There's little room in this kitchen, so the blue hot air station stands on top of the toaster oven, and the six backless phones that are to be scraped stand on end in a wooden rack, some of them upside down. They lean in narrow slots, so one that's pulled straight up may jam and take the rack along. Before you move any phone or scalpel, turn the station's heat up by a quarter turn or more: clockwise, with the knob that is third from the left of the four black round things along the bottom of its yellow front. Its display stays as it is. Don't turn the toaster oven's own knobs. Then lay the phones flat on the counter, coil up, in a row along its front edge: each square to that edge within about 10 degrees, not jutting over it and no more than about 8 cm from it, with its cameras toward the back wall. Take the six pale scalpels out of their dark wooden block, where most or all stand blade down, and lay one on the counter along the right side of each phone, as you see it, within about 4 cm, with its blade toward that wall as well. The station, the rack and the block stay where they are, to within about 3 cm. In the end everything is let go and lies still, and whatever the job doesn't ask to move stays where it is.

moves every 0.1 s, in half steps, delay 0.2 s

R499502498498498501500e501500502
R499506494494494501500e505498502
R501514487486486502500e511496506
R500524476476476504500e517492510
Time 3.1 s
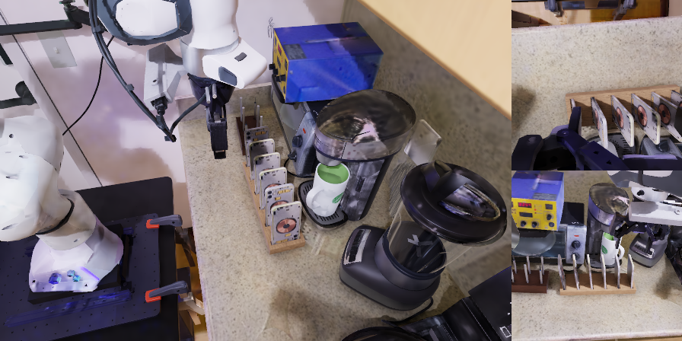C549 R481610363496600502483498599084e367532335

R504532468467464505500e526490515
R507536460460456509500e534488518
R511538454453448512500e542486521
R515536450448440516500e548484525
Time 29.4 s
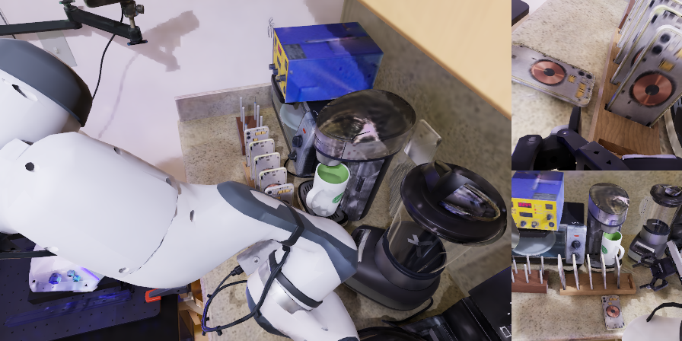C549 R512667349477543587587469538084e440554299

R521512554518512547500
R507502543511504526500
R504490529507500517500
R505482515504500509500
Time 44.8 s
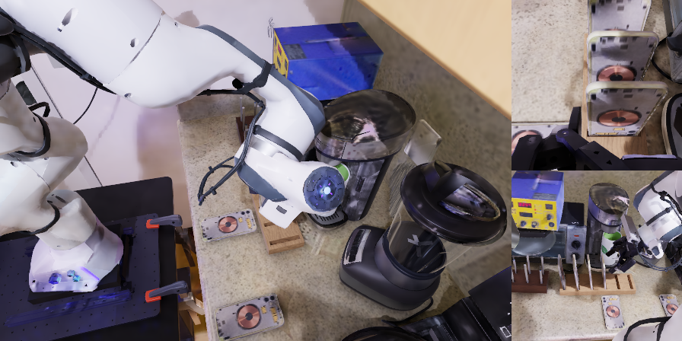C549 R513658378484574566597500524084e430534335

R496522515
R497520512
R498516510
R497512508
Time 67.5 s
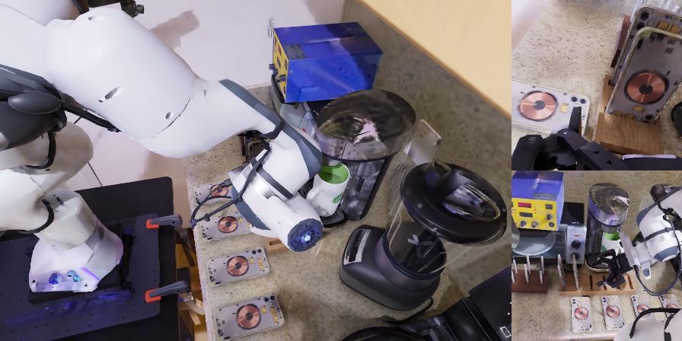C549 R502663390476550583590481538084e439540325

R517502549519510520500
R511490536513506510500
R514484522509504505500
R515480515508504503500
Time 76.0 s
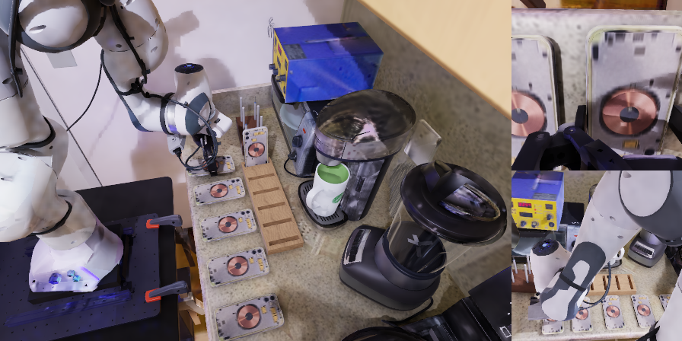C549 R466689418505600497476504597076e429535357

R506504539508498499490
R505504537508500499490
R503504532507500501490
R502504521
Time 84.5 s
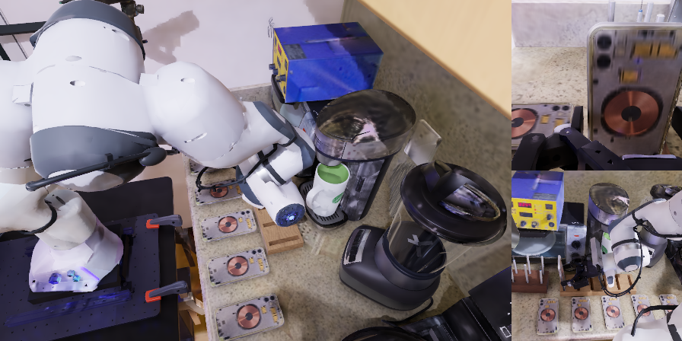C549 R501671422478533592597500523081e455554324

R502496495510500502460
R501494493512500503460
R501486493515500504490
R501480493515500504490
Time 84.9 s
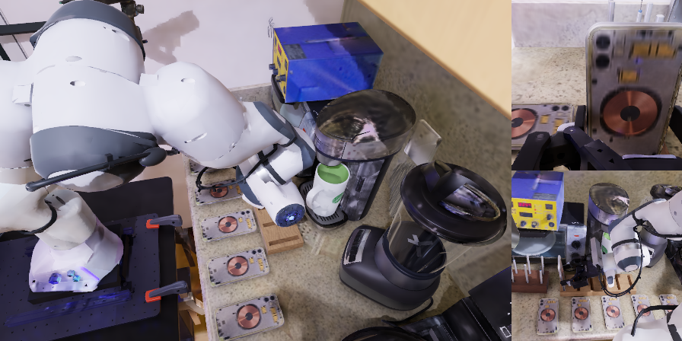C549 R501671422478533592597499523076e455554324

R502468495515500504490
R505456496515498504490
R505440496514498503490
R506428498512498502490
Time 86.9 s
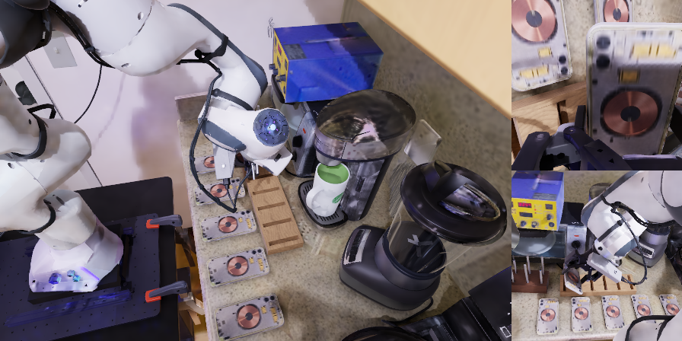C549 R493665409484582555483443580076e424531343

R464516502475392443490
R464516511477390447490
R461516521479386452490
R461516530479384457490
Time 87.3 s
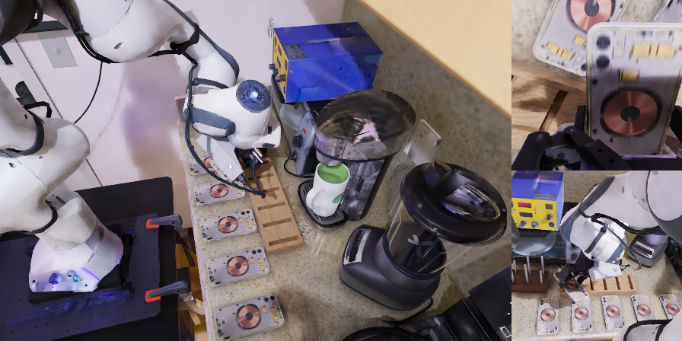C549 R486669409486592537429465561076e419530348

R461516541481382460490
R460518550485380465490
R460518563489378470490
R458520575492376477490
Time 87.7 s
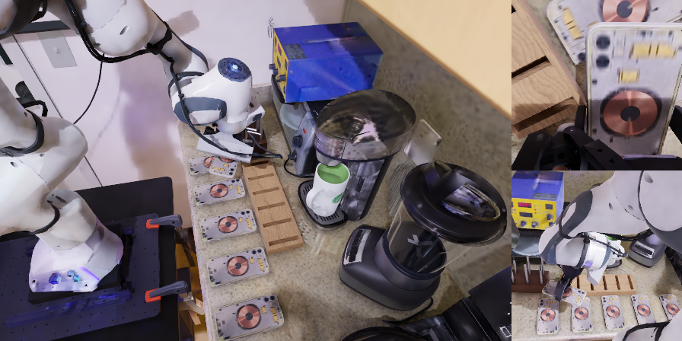C549 R479672414490598519401487511076e417530351

R458522584495374483490
R462520593496374486490
R466520598497374493490
R468520599496374495490
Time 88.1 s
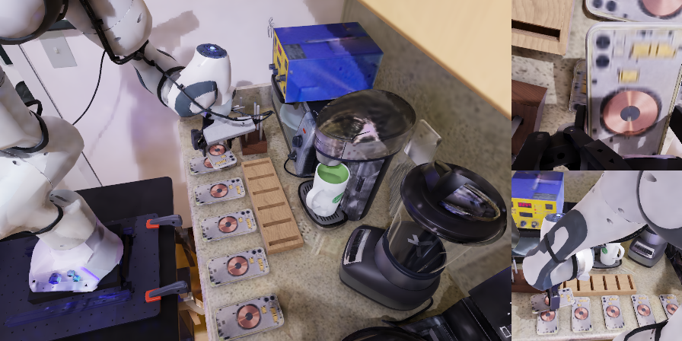C549 R470676423495600506414499449076e421531352

R471520595497372497490
R477522593497372499490
R478528596498378501490
R480534600501384502490
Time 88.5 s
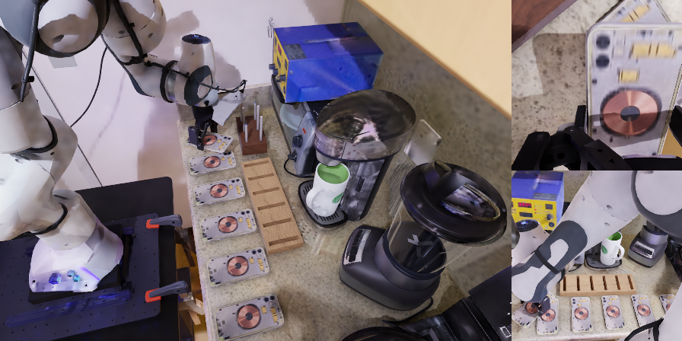C549 R462678435497600502456500410076e430535354

R491548580501418502490
R501560558499448503490
R514558533499474503490e570562526
R521552519498488501490e556552519
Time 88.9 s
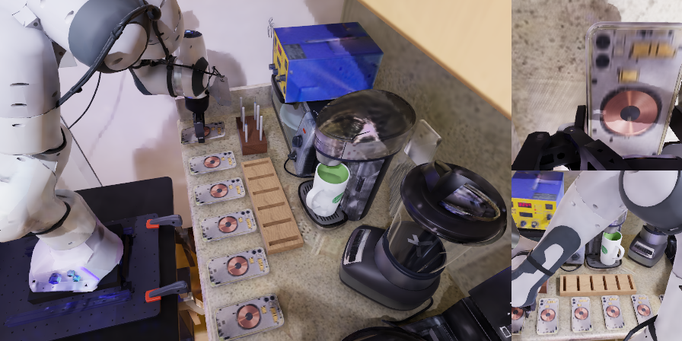C549 R455683448497600501517501401076e441543359

R525534513497494499490
R526518510
R524508511
R524502511
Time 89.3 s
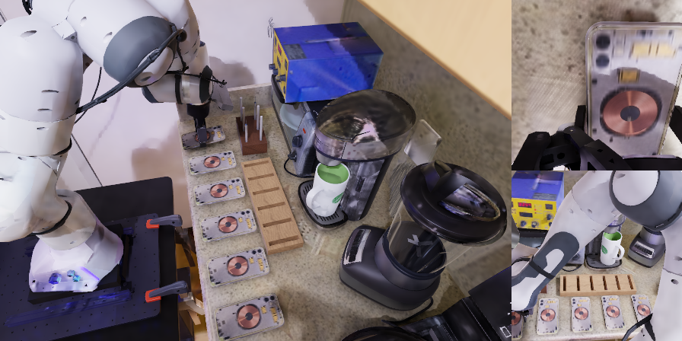C549 R455689450494600500524502403076e448548362

R524502509
R525502507
R520504507
R512504503
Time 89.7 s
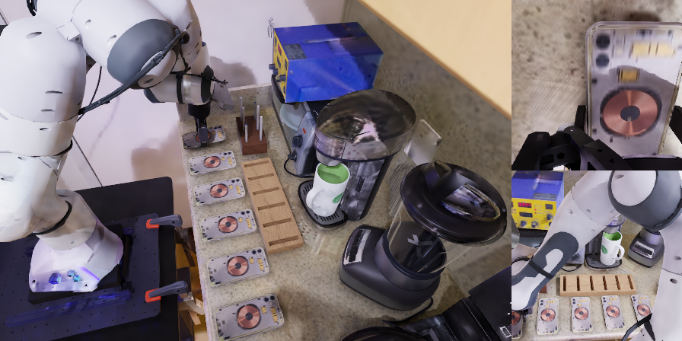C549 R456690451495600500525501403076e449549362

R507502501
hold
hold
hold
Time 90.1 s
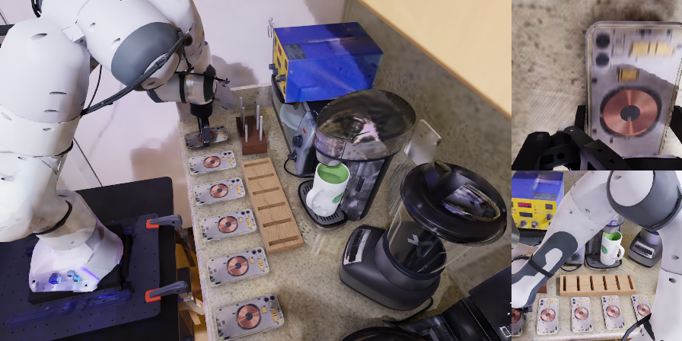C549 R457690452496600499526500403076e450550363

hold
hold
hold
R498498501500500500514
R498498501500500500508
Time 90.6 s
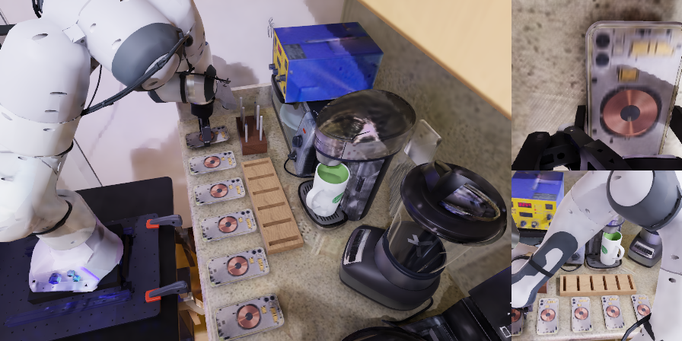C549 R458690452496600499525500403076e450550363

R498496501500500500508
R497496499
R497492499
R497486497
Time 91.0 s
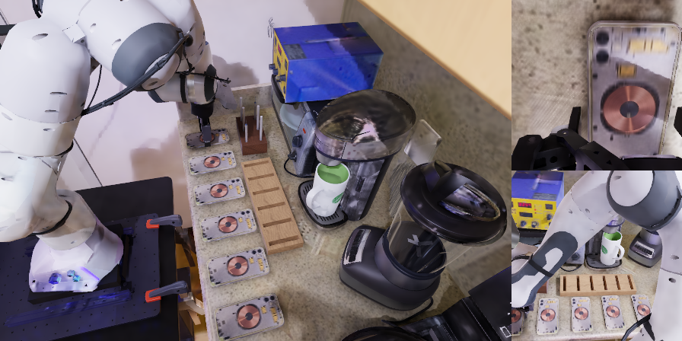C549 R458690452496600499525500403084e450550363

R497476497
R497466497
R501458487
R504454479
R511452456499524509500
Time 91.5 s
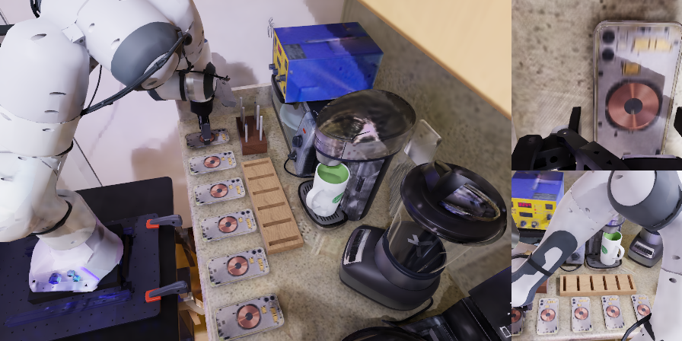C549 R458688453497600500525501403084e449550362

R515452433499546518500
R525458406498572525500
R531466391495590528500
R535472385491600530500
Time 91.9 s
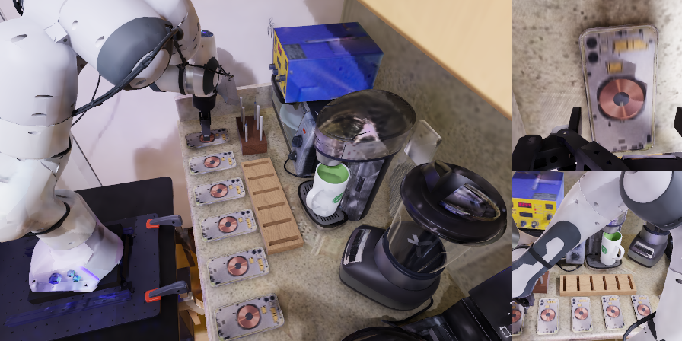C549 R459683452493600501514502401084e448547358

R533474385487606532500e466468421
R532474388486608532500e463470429
R530474393483610531500
R529474396483610531500
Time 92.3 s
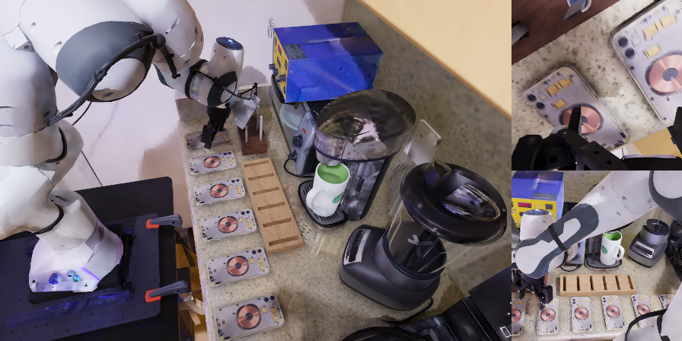C549 R467678437479598506465498406084e445543347

R531474400480610530500
R530476404479610531500
R531476406477610532500
R528476414477610532500
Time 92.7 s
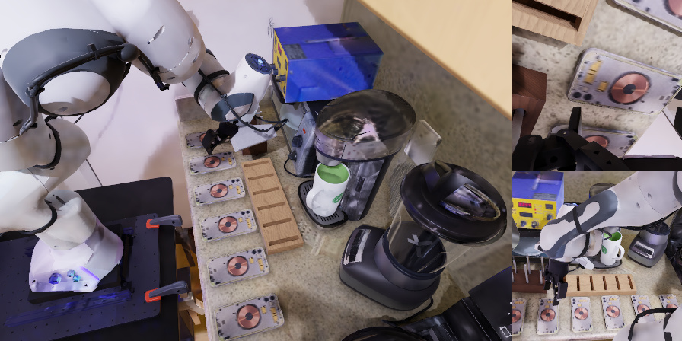C549 R474674421466593516418480447084e440540337

R531478419477610532500
R527480427477610534500e452476495
R526482430478610536500e454478500
R522484440482608538500
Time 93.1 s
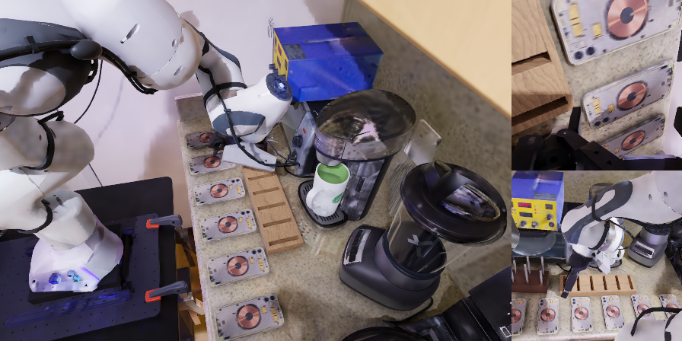C549 R481671410463589528408461502084e435537333

R520484450484608539500
R516486461485606541500
R514488466488606542500
R510490474491604545500
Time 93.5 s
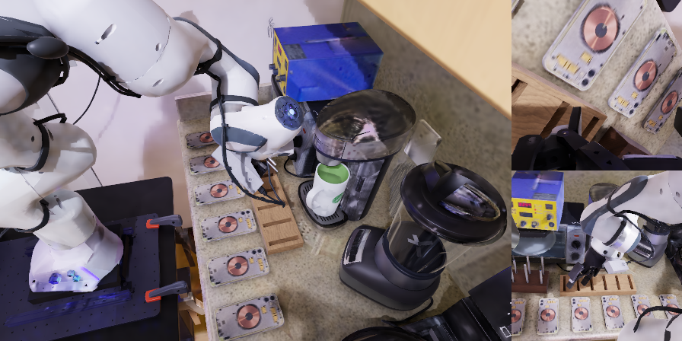C549 R486668403466584542434447553084e431535331

R510492478494602546500
R510494487498600546500
R508496492503600547500
R504500500506598550500
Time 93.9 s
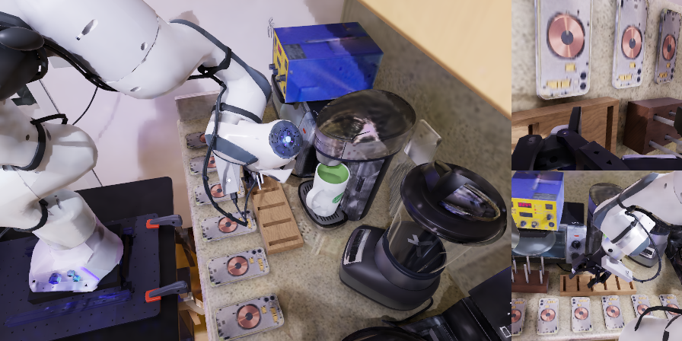C549 R489665402472577557484438576084e428533332

R502502506509596551500
R500504515517590554500
R499506522521586554500
R495506528529580557500
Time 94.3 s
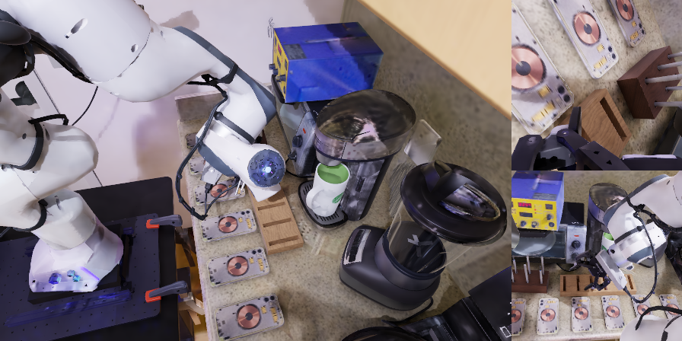C549 R492663405485567573538436567084e426532333

R494506535536576558500
R493506540544570562500
R495506544551564563500
R496506547557556562500
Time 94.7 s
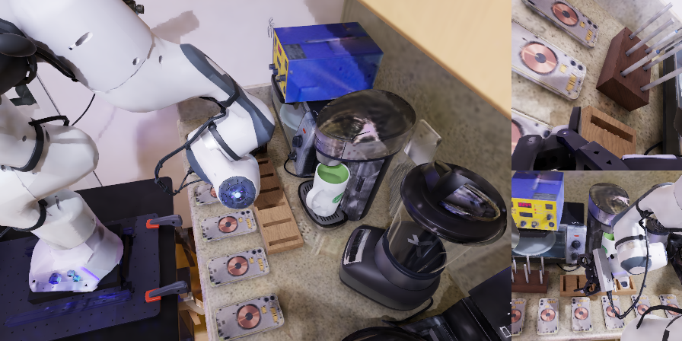C549 R491663410500553585576445534084e427534330

R497506549564552564500e597604367
R500504550568542562500
R498504551572534560500
R504502555563524551500
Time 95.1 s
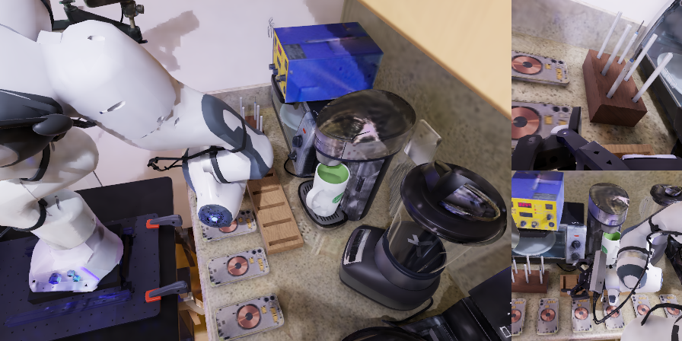C549 R491662417511531594594467499084e437542317

R513502560553520542500
R515502546535514526500
R515502530522510516500
R514500513512508508500
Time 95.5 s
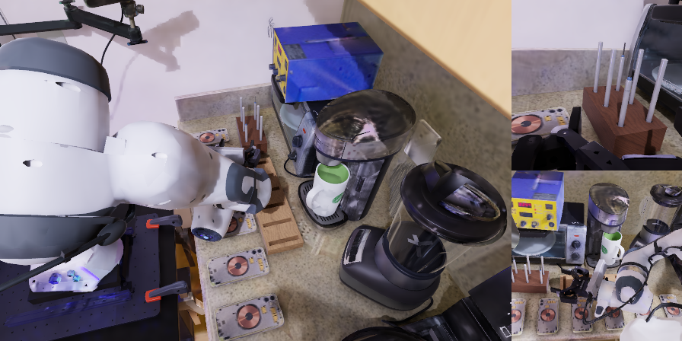C549 R489663424517506598598493484084e449558304

R512498503506506504500
R510498498503506503500
R507498497
R504500498
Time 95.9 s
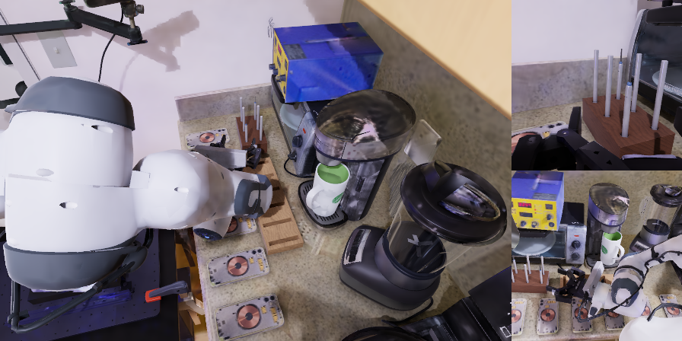C549 R490663427518501598598498482084e453565301

hold
hold
hold
hold
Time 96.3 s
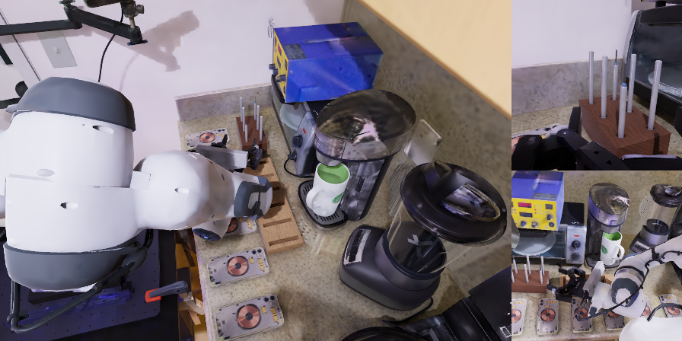C549 R491663427520500598598500480084e453566301

hold
hold
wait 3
R505500517499500498460
R514500538499500498460
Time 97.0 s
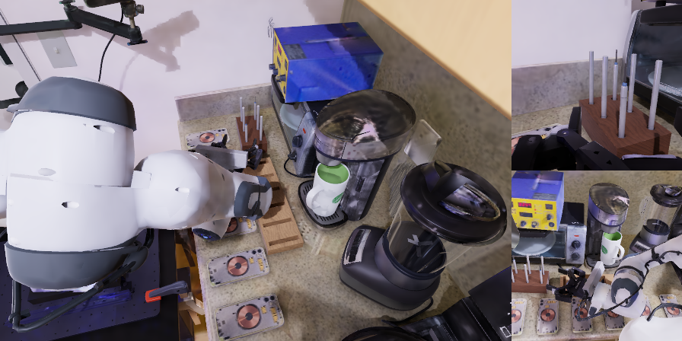C549 R491663427520500598598500480084e453566302

R520500550500498500460
R525500559500498500460
R523500553500498500468
R521502543498500501477
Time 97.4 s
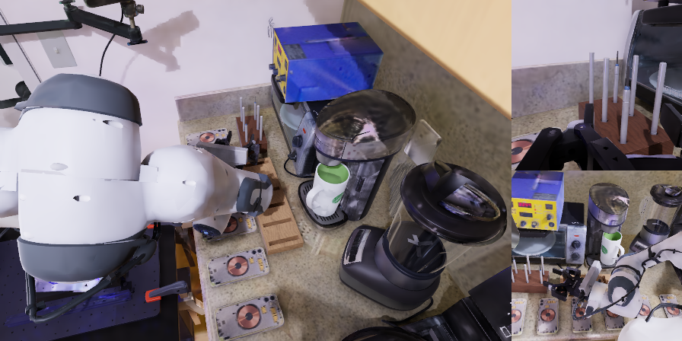C549 R492663430521500598598500479063e454566303

R517504530498500501486
R516506521498500501495
R513506514
R511506510
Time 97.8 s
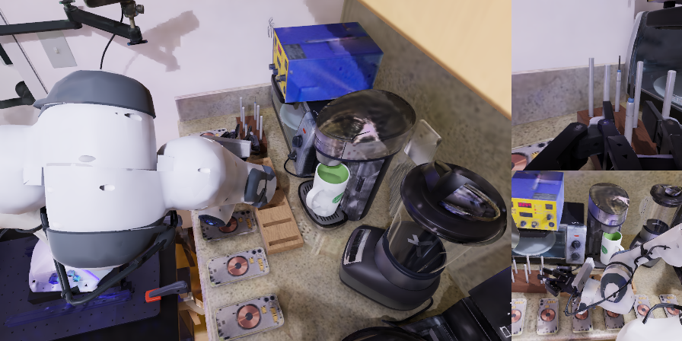C549 R493662437520499598598500480031e458568307

R509506507
R509506507
R509506505
R507502506
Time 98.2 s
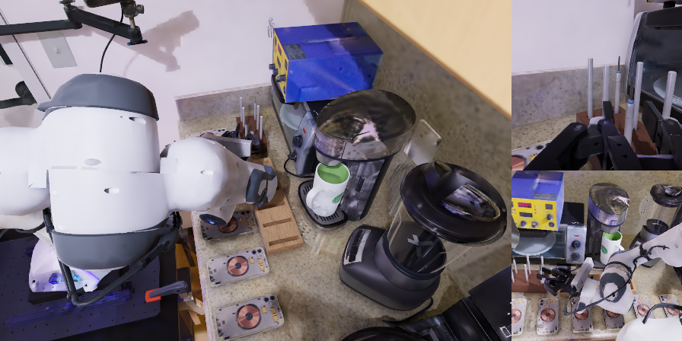C549 R494662438520498598598500480031e459568307

R504500505
hold
hold
hold
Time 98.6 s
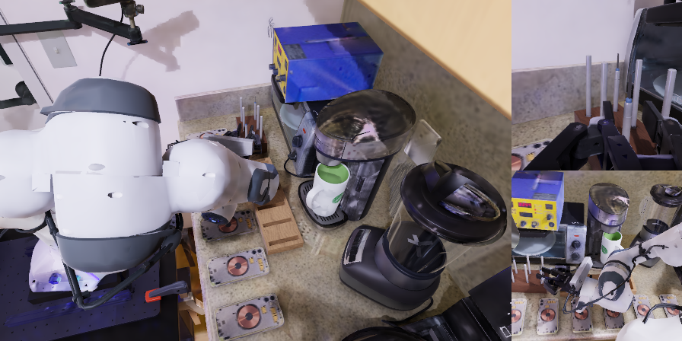C549 R495663439520500598598499480031e459570307

hold
hold
hold
hold
hold
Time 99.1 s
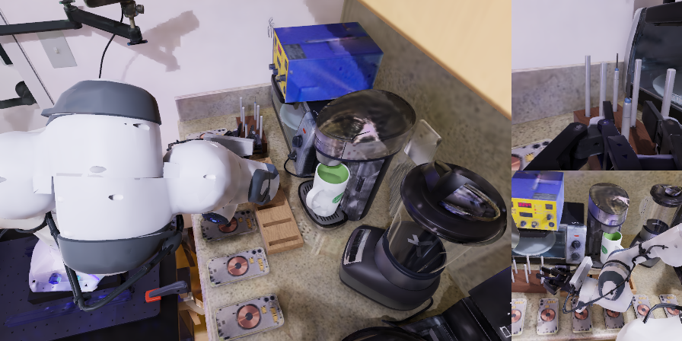C549 R495663439520500598598500480031e459570307

hold
hold
R496498500498500501469
R496498500498500501469
R497498499500500500473
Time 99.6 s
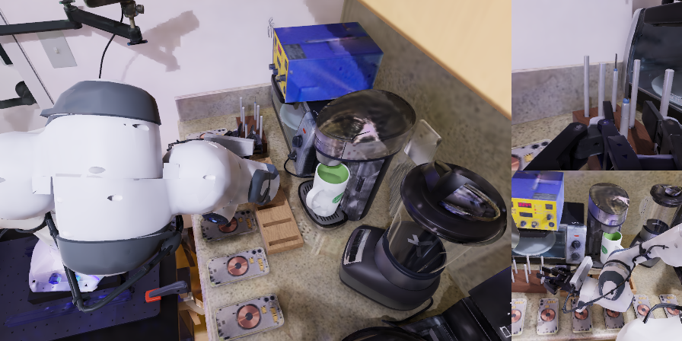C549 R495663438520500598598500480031e459570307

R499500498500500500482
R499500498500500500491
R499498498500500500492
R499492498500500500492
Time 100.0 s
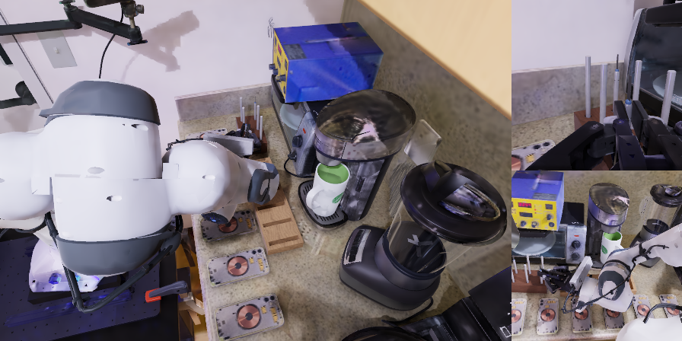C549 R495663439520500598598500480009e459570307

R498486496500500500492
R498474496
R498464496
R496456495
R495450493
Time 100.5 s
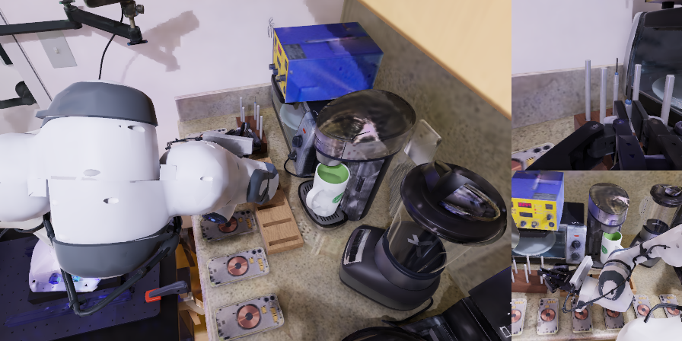C549 R495661438521499598598500479009e458569306

R493444494
R493442494494498502492
R494454461485498522492
R496466430476498541492
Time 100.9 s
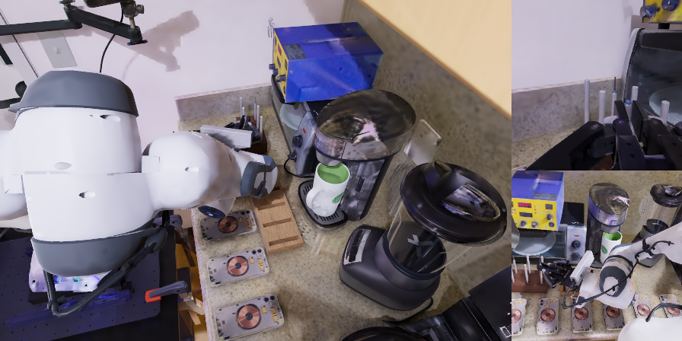C549 R495653438522498598598499478009e454564304

R502488377466500558492
R502506338457502567492
R502526314454502566492
R501542306452504564492
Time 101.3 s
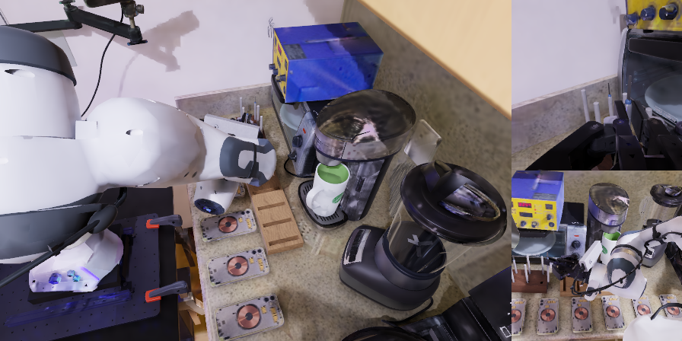C549 R496647428522509597596516477009e441552304

R500552308452506560492
R501550316455508557492
R503548320457508551492
R506546323458508549492
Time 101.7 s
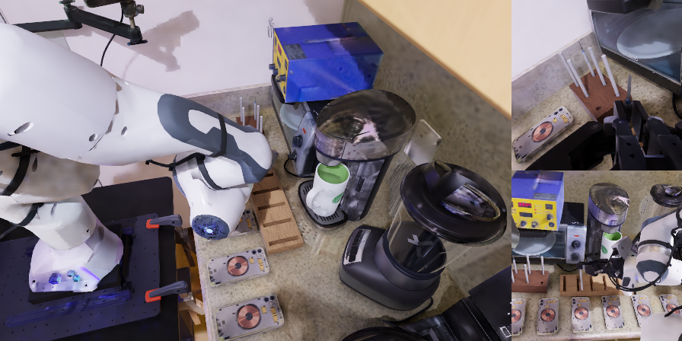C549 R500651399520534592587537468009e420537310

R513542322459508546492
R522536323457510542492
R528532322458512538492
R532528323457512536492e514506492
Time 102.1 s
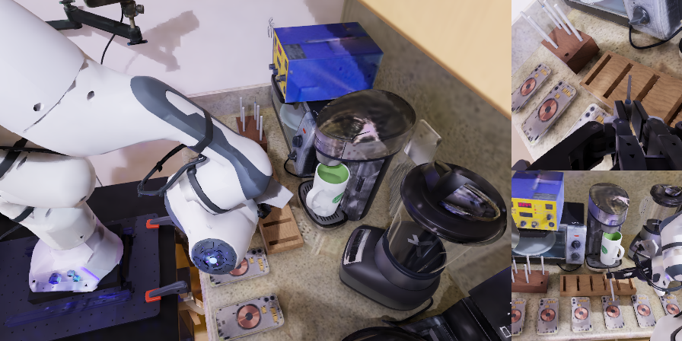C549 R500659370515556581575547453009e413531321

R535526324458514533492
R539528324456518530492
R545530326455522526492
R546534328454524524492
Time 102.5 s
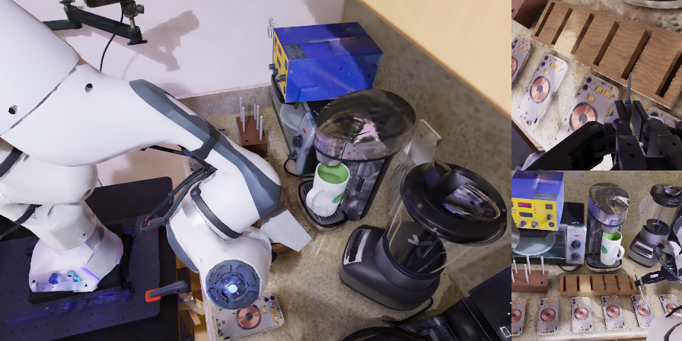C549 R502665341508576565562547437009e415531322

R546538330449528524492
R546544330444532522492
R543546347440534517492
R539546363436536514492
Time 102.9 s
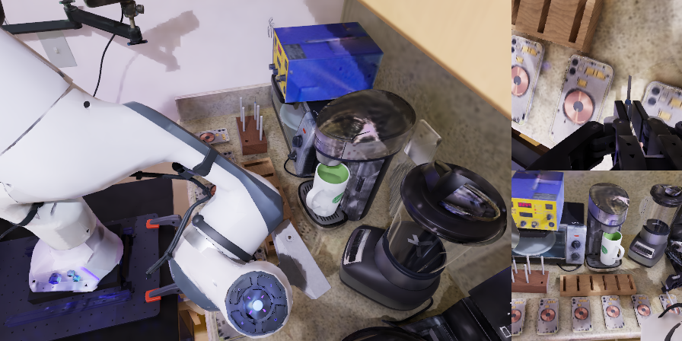C549 R505671313503591541547535419009e417533316

R524552405443532509492
R513558440452526505492
R511556469470516502492
R510552487484510498492
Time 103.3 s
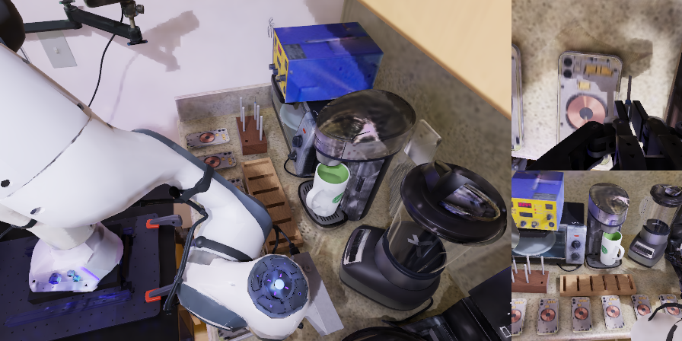C549 R507679293499599510530510405009e422536313

R514542492492504497492e539518499
R514534492495502498492e537514504
R515520494
R519508498
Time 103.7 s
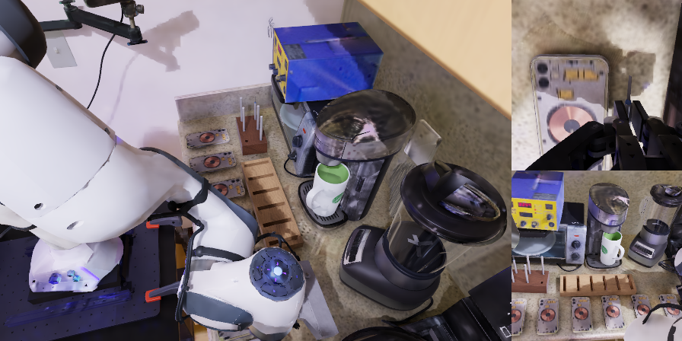C549 R506686291499600502525502403009e427539311

R518500497
R519498494
R517498495
R518498497
